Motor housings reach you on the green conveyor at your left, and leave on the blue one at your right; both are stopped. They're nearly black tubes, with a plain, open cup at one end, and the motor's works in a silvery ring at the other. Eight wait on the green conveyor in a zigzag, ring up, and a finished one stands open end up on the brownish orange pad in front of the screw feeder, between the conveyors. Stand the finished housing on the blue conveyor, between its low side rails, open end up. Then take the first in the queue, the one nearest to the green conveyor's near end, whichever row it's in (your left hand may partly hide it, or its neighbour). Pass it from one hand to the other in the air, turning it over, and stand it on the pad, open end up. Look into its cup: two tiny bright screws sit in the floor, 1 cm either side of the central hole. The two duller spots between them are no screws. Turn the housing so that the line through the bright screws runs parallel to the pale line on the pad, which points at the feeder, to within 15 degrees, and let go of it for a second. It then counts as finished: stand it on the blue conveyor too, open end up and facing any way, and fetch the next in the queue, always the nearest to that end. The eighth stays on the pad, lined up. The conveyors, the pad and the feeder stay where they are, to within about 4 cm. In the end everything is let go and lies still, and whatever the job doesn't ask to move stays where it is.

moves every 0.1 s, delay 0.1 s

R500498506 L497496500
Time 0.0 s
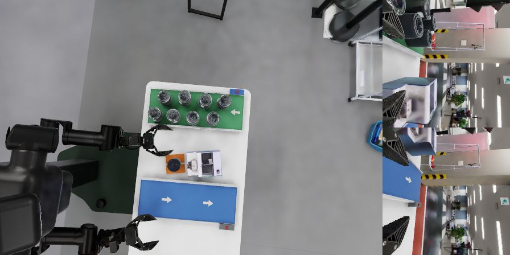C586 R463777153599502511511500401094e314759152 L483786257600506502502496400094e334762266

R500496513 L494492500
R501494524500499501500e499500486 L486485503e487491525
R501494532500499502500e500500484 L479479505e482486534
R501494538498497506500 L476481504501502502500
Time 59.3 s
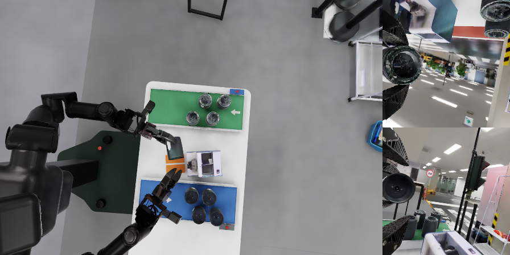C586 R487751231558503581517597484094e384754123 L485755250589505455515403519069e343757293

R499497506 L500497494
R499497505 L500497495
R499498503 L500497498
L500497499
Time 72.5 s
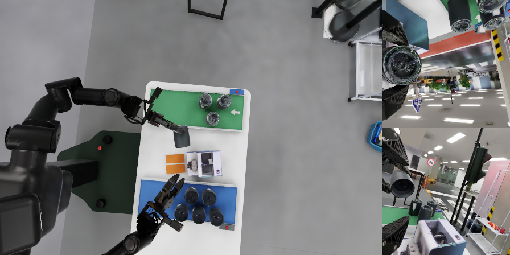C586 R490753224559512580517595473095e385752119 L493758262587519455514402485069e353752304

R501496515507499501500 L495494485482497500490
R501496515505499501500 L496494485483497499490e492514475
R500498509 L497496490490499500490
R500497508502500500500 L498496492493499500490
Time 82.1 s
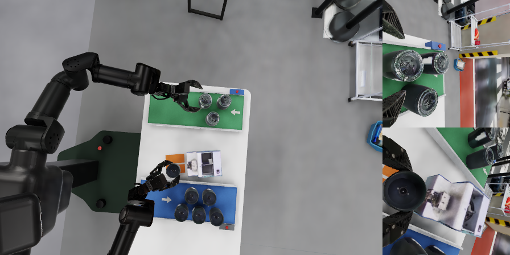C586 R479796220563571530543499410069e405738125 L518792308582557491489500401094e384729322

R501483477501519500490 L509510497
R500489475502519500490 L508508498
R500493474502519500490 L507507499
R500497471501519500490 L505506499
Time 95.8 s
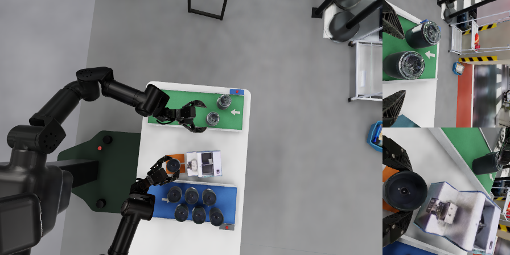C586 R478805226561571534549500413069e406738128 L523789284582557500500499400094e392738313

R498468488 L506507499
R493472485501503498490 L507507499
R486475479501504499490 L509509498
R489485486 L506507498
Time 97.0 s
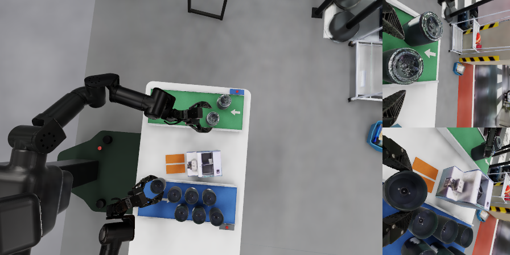C586 R459789202565571526537500407069e393736105 L531797284582557500500499400094e398741307

R494499464500504499490 L503503498
R499499463500505499490 L502502498
R502499464500505500490 L502501499
R505499464500505500490 L501500498
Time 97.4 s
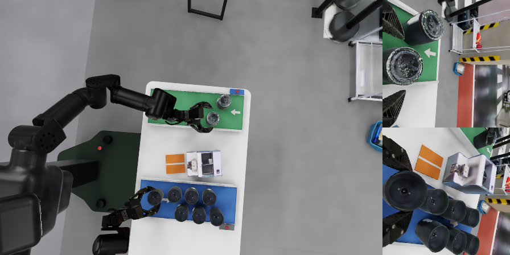C586 R457790188567571522531500405069e384733095 L532798284582557500501499400094e399741306

R509502465500505500490 L501500498
R511505466500504500490 L501500498
R516511470500503499490 L501500498
R520516474e491500495
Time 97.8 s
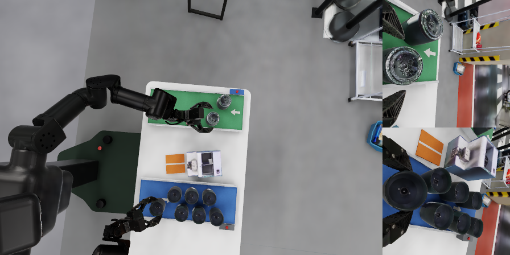C586 R460791175568571519527500404069e379729089 L532798284582557500500499400094e399741306

R516517484
R513515490
R509510497 L500500500501500500460
R506506499 L501501500501500500460
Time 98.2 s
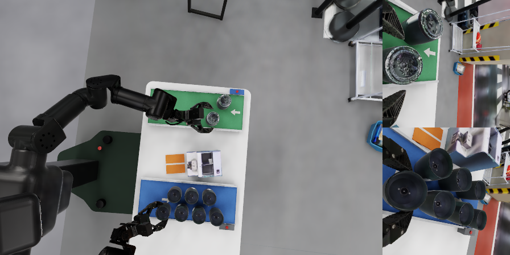C586 R466798169568571518525500403069e377730088 L532798284582557500500499400092e399741305

R503503501500501500526 L501501499500500500460
R502501501500501500526 L500500500500500500460
R501494501500500500524 L497494500500500500460
R500487500500500500513 L494488501500500500460
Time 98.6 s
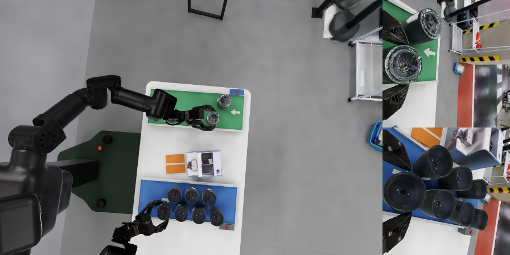C586 R467799169568571517525500403086e378730089 L532798284582557500500500400069e399741306

R503469504 L488472503500500500460
R505457507 L483461504499500499490
R511456515502500498500 L486464502494499498490
R513464522504500499500 L489477501490498499490
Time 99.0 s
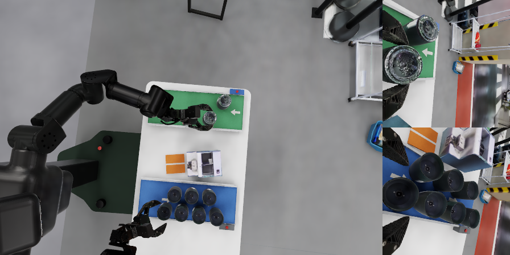C586 R467788171568572517524500403095e381728089 L527788283582557498500496400069e395738311

R511469524504499500500 L490483501489498500490
R509480513 L495488503494499499490
R510482515508500500500e503505506 L496487503491498499490
R511482522515500502500e501508505 L492486498485498500490
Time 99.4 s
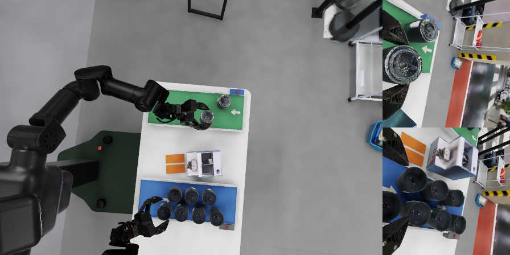C586 R471777179568570522525506403095e386727092 L523782282582557491502482402069e391737314

R508487516511500501500 L496488502490498499490
R509489515511501502500 L495488502490498499490e490506499
R510486523516500503500 L492486496484497500490e487508499
R514483526519500503500 L490483496481497499490
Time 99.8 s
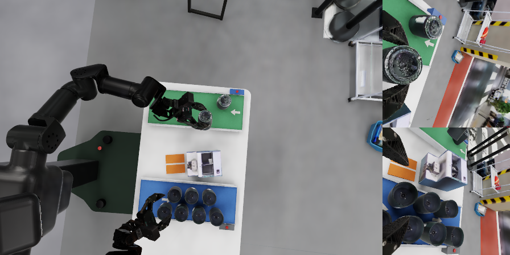C586 R475772187566567536525525407095e386729093 L521777281582555483505463407069e387738315

R513485526519500503500 L490484497482497499490
R513486527519500503500 L490486496482497500490
R513487528519500503500 L490485495482497499490
R514487528519500503500 L490485494481496499490
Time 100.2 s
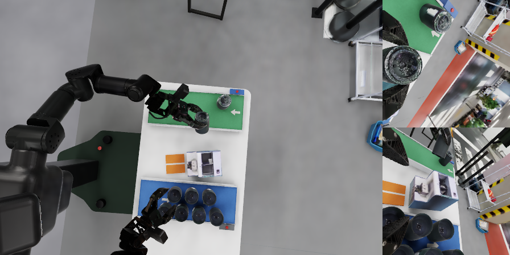C586 R480765199563556554525551418095e388733097 L517771278583548472508439421069e381741314

R513488528519500504500 L489487493481496500490
R513489528519500504500 L490488492481497500490
R514490528519500503500e502520522 L490488492482497499490
R514491528519500503500e502520524 L490488491482497499490
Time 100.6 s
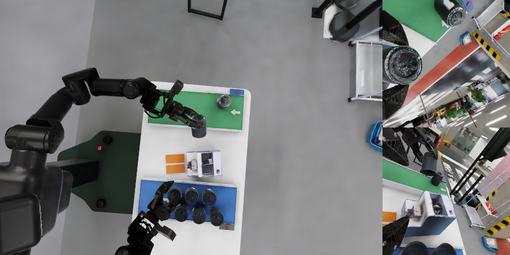C586 R485759211560542568523572435095e389738103 L512766274584539463512420441069e375746311

R513491528519500504500 L489488490481497499490
R513492527518501504500 L489489490481497499490
R513492526517501503500 L489490489481497500490
R510494523515500503500 L489491488481497500490
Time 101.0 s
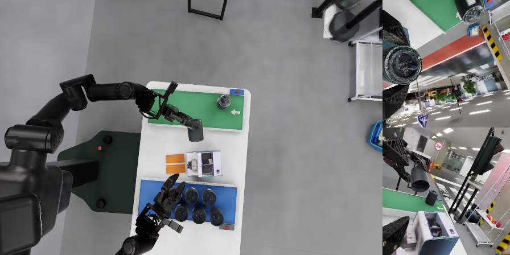C586 R491755222559524577521588457095e391744112 L508761269586528457513407466069e370752306

R510494521514500503500 L489491488481497500490
R510495518512500503500 L489492487481497499490
R509496517511500502500 L490492487482497499490
R509496515509500501500 L490493487483497500490
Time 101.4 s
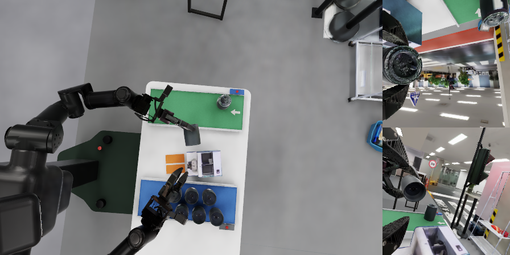C586 R494752231558511581518595475095e393748121 L504758264588516454514401494069e364758298

R507497514506500502500 L490493488484498500490
R504498508503500501500 L494496493491499499490
R504496508503500500500 L495497495495499500490
R505498508 L495496493495499500490
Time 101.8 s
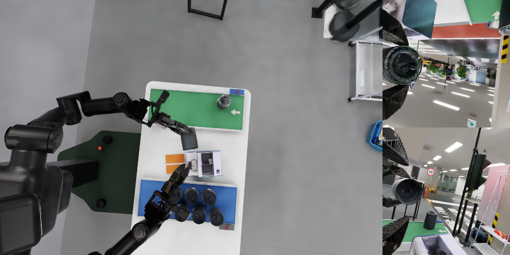C586 R497751235557505582517597482095e395749126 L501756260589507455514402512069e360761291

R503498508 L495497493495500500490
R503497506501500500500 L495498494497500500490
R504498506 L495497494498500499490
R504498507501500500500 L495497493498500500490
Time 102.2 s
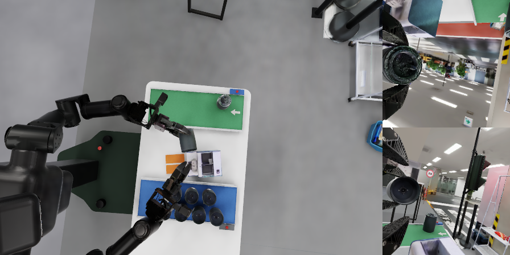C586 R498750238557504582517597484095e396748128 L499755258589505455514403518069e358762289

R502498504e506494499 L497499495
R502498503e506494497 L497498495e495497507
R502499504 L496498495e494496508
R502499503 L496499494
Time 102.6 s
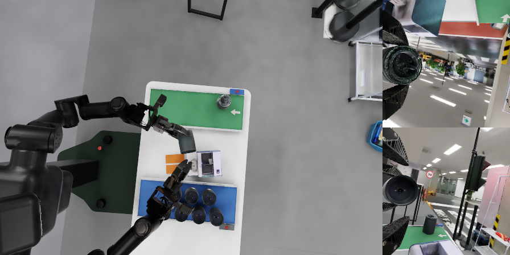C586 R499750240557503582517597485095e398747129 L498754256589504455515403520069e356762288

L498499497
hold
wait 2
R500500503501500499500 L500499499500500500490
R499500506501500498500 L500499498499500501490
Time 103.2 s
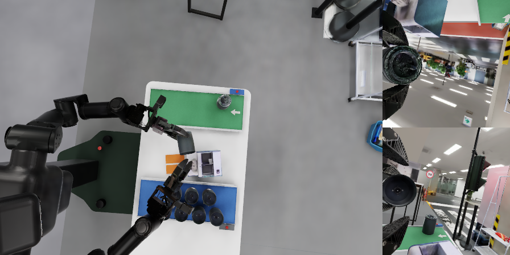C586 R499749241557503582517597485095e398747130 L498754255589505455515403519069e356762289

R497502511501499494500 L500500496499501504490
R496502515502498491500 L500500494499501506490
R496504516502498491500 L501497493499501506490
R497503514502499492500 L501496493498501505490e505498506
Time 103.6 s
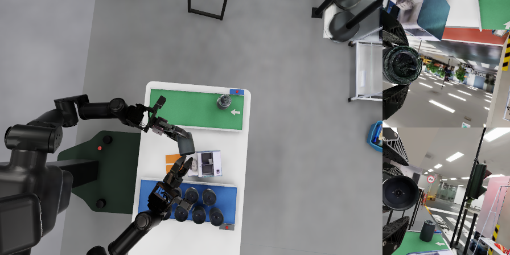C586 R498749245556495583527595488095e399747133 L497755254588510454522405520069e356762289

R498503511500500496460e506496505 L501497495499501503490e504497507
R498503509500500499460e506495501 L500500496500501503490
R498501505499499500460 L500500498
R500502501499500500460 L501497499
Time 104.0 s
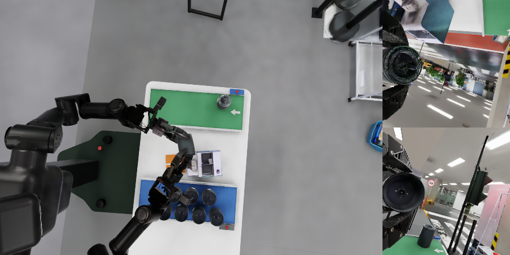C586 R498750249555491583532594489072e400746135 L498755253587515453527406521069e357761291

R499500501500500500460 L500498498
R499500500500500500460 L500498498
R499500501500500500460 L500499498500501499525
L500499499500501499525
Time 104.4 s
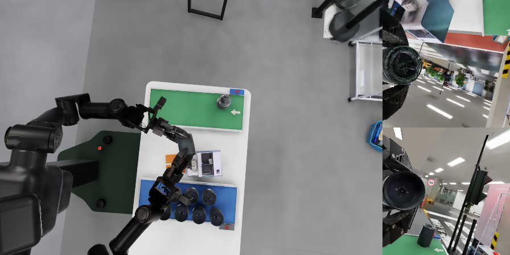C586 R498750249555491583532594489069e401746135 L498754253587514453527406522069e357761291

R499501494 L497500505500500500523
R499500486 L495503513500499501512
R497510479494500499490 L494506523502500501500
R492517477489501499490e496495472 L495509530504500500500
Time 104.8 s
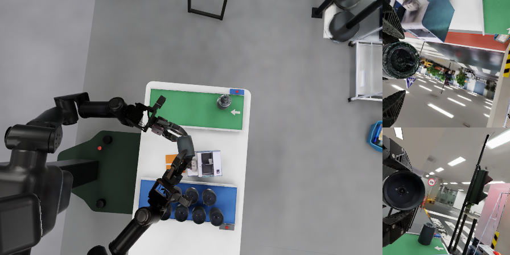C586 R497751247555492583532594487069e400746132 L496754254587514452527406521094e356760292

R490522480484502498490 L502511535509500500500
R489520484481501497490 L506514531514501500500
R489516488481501497490 L509513527517502500500
R489516488481501497490 L509510523517502500500
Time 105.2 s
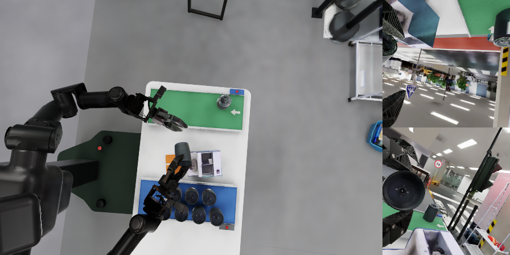C586 R493761240557511582533587465069e398744123 L497758265586520453526404506094e358756300

R488517490480501497490 L510509522518502500500
R488517490481501497490 L511510520517503499500
R489517491481501497490 L512510519517503499500
R489519491480501498490 L512511518518503500500
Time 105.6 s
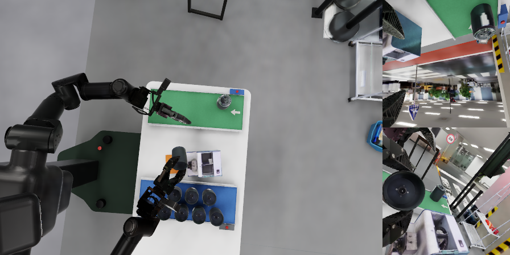C586 R488769235559533574534572440069e399740118 L501762273584531456525405481094e363750308

R490517492481500497490 L512510517518503500500
R491517492481500497490e504498503 L512509517517503500500
R492520492480501497490e504500507 L512510516517503500500
R492518496482501497490 L513510516517503499500
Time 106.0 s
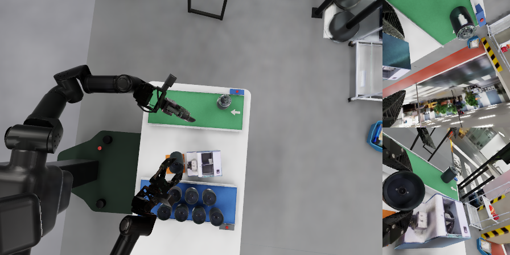C586 R484779231562551560535550421069e401738118 L506766279583541462522413456094e369744315

R492519497481501497490 L513510516517503499500
R493521497481501498490 L513511516518503500500
R494521498481501498490 L514510515518503500500
R496522497480501497490 L514510514517503500500
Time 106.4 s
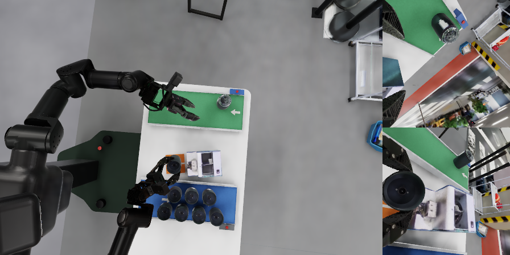C586 R481788228564564542534526409069e404738123 L512770286582549470519427434094e375738318

R497520499484500497490 L513510514517503500500
R498520499486500498490 L513510514517503500500
R499520498490501499490 L514510514517503500500
R499517500494500499490 L514511514517503500500
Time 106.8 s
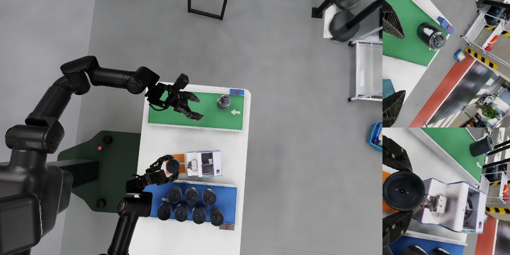C586 R479797227566570526533504406069e408737131 L517773291582554480515446417094e382734320

R500516498 L514510514517503500500
R500516499 L514510514517503500500
R500514500 L514510513517503500500
R500513500 L514510512516503500500
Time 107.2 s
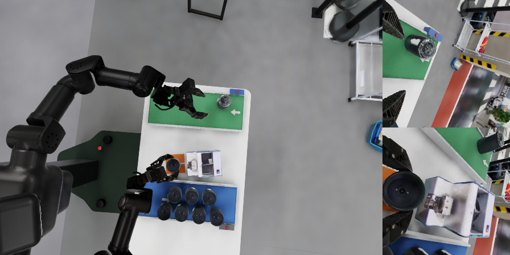C586 R479803227567571523533500406069e407739133 L523777297582557491511469405094e388731320

R501511500 L513509511514503500500
R501509500 L512509510513503500500
R501505500501501500526 L510510508511502500500
R500503500500501500526 L509509507508501500500
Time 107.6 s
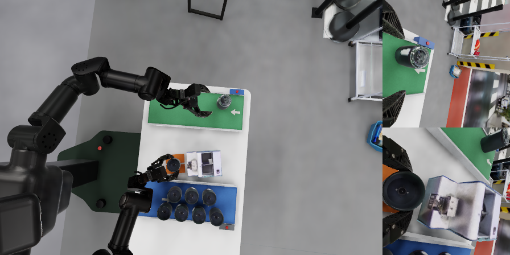C586 R479807227567571523533500406069e406740134 L529780302582557500506490401094e394730318

R500503500500500501524 L505507504504501501500
R500501500500500500513 L505505504502501501500
L506505506502500500500
L504506505502500500500
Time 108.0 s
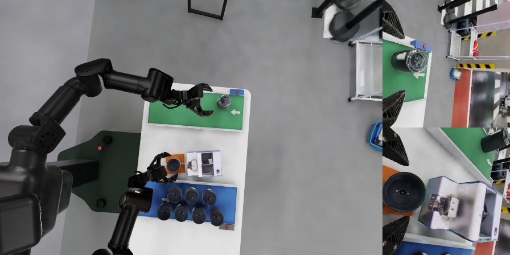C586 R479807227567571524533500406095e406740135 L531782304582557502505497400094e396730316

L504506503
L505505504
L504504504501500500500
L504504505
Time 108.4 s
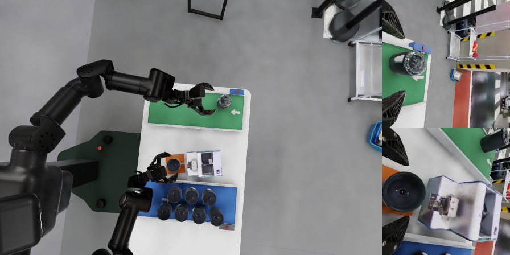C586 R479807227567571523533500406095e406740135 L533783305582557503505499400094e398731315

L504505504
L502504503
L501503501
hold
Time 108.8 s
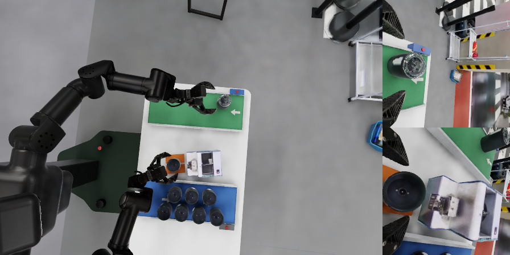C586 R479807227567571523533500406095e406740134 L534784307582557504504500400094e399731314

hold
hold
hold
hold
hold
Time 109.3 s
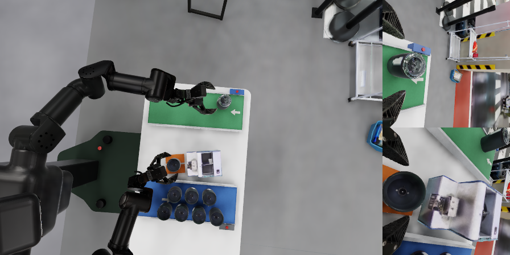C586 R479807227567571523533500406095e406740134 L535785307582557504505500400094e399731314

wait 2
R500501500500500500460
R500502500500500500460 L501501500
R500501500500500500460 L504504500
R501501500500500501460 L506506500
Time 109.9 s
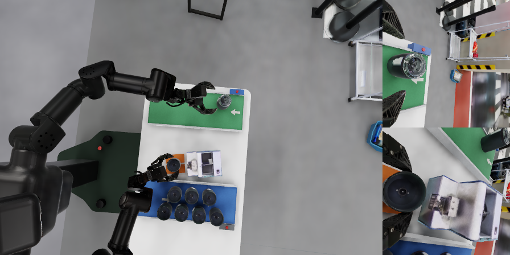C586 R479807227567571523533500406072e406740134 L535785307582557504505500400094e399731314

R500494500500500501460 L507508500
R500487500500500500460 L509509500
R497474496500500499460 L509509500
R495466490 L509509500
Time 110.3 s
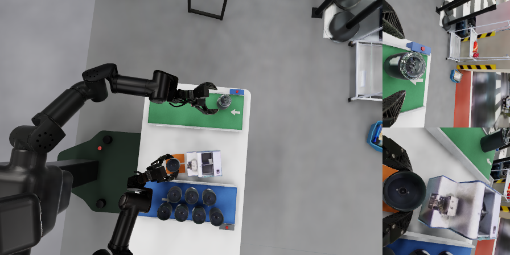C586 R478805226566571523533500405069e406739133 L538788307582557504504500400094e402732311

R496471491 L507506500
R493477486501499499490 L507507500
R486480480501498500490 L509509501
R483483474 L510511500
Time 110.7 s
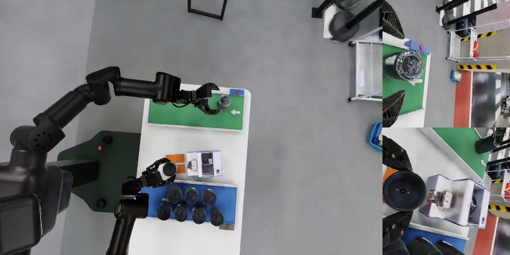C586 R474795221566571524533500406069e406737126 L541792307582557504504500400094e405733308

R483485473500498500490 L510510500
R481491473 L508508500
R481492472500499499490 L507507501
R480495473500499499490 L506506501
